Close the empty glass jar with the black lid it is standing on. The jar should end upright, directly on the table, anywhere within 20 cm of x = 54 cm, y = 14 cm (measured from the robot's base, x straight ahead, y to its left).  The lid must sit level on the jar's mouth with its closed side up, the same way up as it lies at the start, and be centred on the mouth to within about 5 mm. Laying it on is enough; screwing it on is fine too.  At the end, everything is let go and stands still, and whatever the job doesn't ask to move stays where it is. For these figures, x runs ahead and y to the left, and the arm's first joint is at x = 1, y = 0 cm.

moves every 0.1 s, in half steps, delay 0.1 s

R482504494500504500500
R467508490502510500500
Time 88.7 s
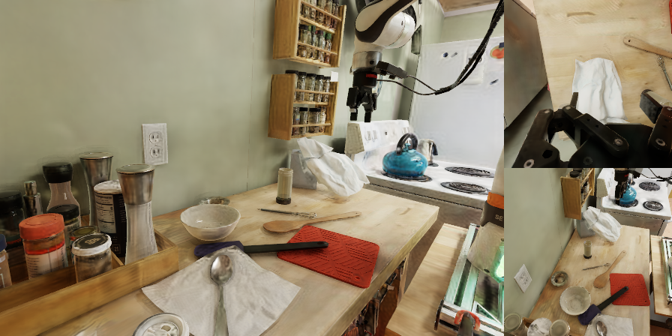C514 R596516480498599488423491437088e649419384

R429516479504522499500
R398524470504534499500
R364532460506546499500
R346538454505554497500
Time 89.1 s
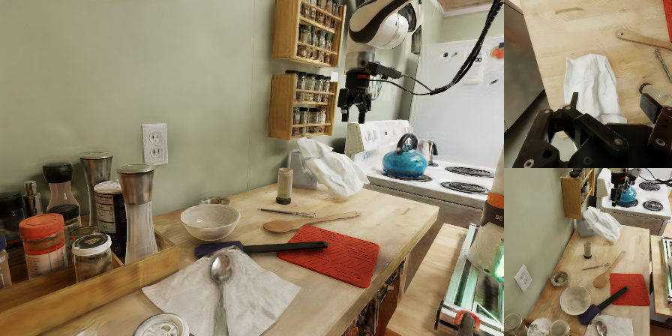C514 R587518477498600490417493445088e647419384

R337544452507560496500
R336546453507564496500
R337550456505566497500
R338552462506568499500
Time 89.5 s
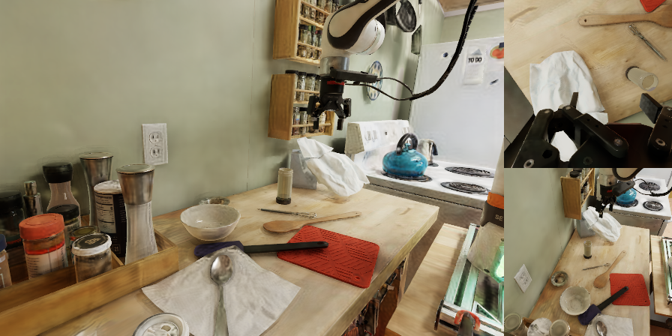C514 R560525467499600496403498475088e638420388

R350560470506562499500
R362570475503558497500
R396578487503546497500
R423582499503538497500
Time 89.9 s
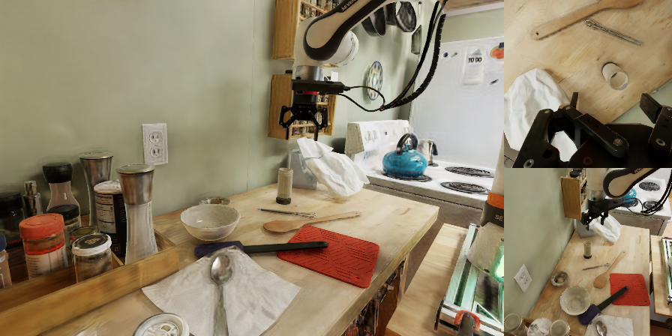C514 R539534460499600498400499504088e628422394

R457574509505524497500
R479562514503514497500
R491536513503506497500
R495516512
